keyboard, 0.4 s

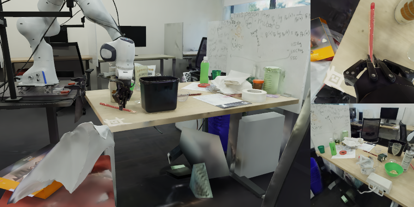R -171 369 1219, -11 99 8, 59 0 81, 14. Camera 382, 0 27 96, 100 0 0

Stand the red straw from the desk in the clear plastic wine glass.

> x1
